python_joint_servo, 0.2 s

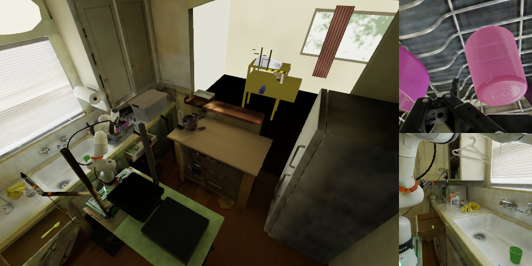R joints -63 33 17 -94 16 145 -54, 540 -550 299, 43 -6 -90, 15 99 1, 80. Camera -1320 489 1755, 39 -66 -64, -86 -51 0
arm.servo_j([-1.101, 0.569, 0.293, -1.633, 0.278, 2.526, -0.942])
arm.gripper.move(0.080)

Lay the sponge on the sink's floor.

arm.servo_j([-1.119, 0.467, 0.275, -1.643, 0.276, 2.409, -0.863])
arm.gripper.move(0.079)
